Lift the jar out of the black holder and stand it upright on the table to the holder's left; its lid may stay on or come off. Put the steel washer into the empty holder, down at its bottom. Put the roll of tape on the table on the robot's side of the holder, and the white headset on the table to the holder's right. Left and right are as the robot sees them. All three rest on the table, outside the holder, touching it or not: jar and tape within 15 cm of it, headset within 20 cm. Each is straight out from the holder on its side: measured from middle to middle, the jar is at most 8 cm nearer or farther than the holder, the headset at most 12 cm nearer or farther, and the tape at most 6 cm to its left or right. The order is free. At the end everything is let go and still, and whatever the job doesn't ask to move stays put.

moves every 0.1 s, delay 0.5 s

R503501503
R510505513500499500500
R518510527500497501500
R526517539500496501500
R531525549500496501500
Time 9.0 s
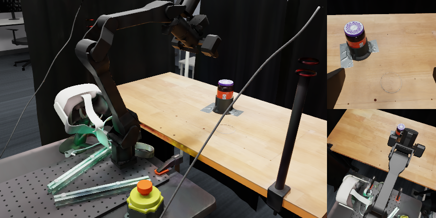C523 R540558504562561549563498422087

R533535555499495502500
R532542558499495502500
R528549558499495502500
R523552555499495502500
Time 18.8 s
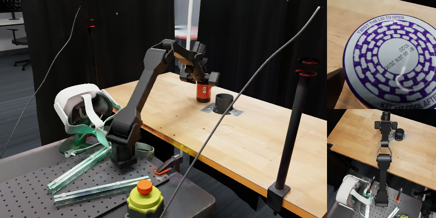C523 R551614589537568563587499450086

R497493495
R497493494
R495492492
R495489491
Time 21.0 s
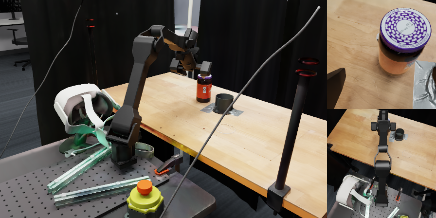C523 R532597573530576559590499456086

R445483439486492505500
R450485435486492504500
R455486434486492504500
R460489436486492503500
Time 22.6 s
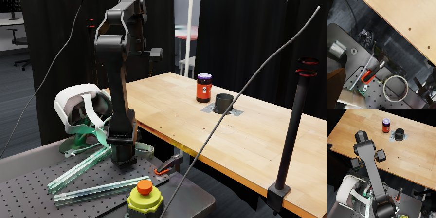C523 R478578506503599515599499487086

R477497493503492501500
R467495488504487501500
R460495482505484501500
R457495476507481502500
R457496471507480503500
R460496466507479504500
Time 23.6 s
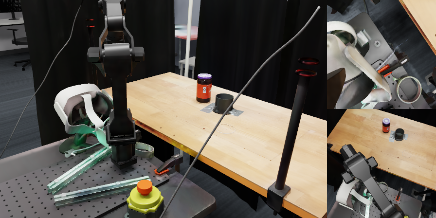C523 R457575496493596526598502519086

R490502473502486505500
R493502479501489504500
R496501488501494503500
R498500495
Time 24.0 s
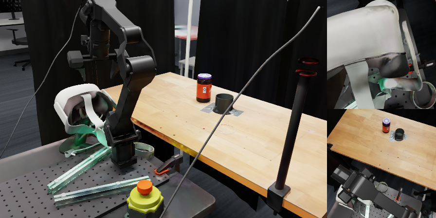C523 R444575480477593529587506549086

hold
hold
hold
hold
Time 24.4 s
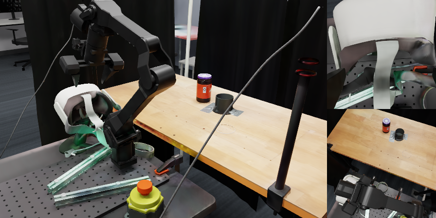C523 R441575473469591527579509561086

R499506501498500498476
R498512502496501495476
R498515503495501494489
R498515503495501495509
R498515503495501495500
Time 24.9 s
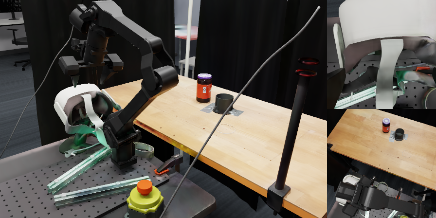C523 R441575473468591528579509561086

R498513502496500496500
R498512502496501496500
R499514501496501496500
R499515501496500495500
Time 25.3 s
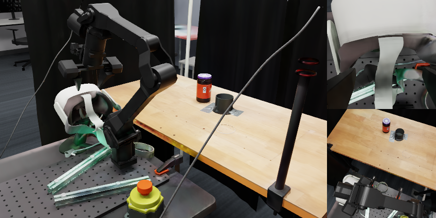C523 R441581474476594522581507558060

R499515501496500495500
R498515501496500495500
R499515501496500495500
R499512501496500496500
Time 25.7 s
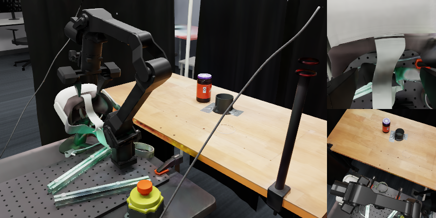C523 R440586475481597518581505558061

R500506501498501498460
R500502500499500500460
R500500500500500500460
R500500500500500500474
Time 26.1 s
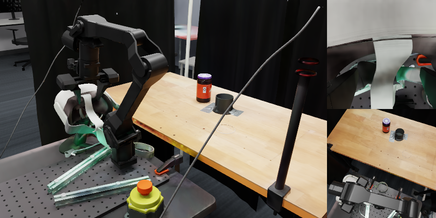C523 R440592475488599511582503558061

R499500500500500500478
R499500500500500500479
R500499500500500500479
R498494501501500501490
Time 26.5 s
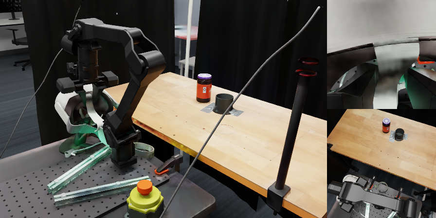C523 R440593475489599510582503557022

R497488503502500502490
R496486504502500503490
R496486504502500503490
R496486503502500502490
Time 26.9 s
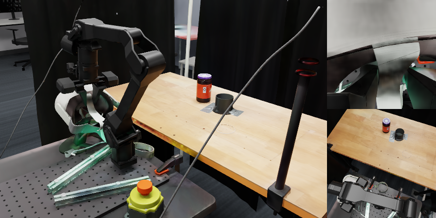C523 R440593475489599510582503557022

R496486503502500502490
R496487504502500502490
R495487505503500503490
R494487505503500503490
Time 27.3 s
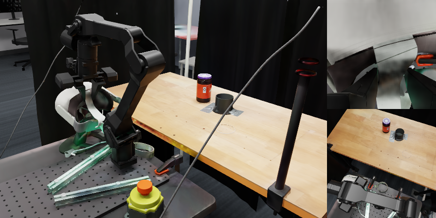C523 R438588477486598513582504557022

R494486505503500503490
R494486505503500504490
R495487505503500503490
R494488505503500503490
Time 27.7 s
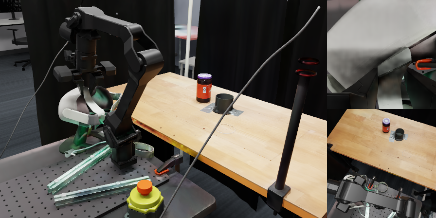C523 R436583478483597516582505558021

R493487506503500504490
R494487506503500504490
R493486506504500504490
R493486506504500504490
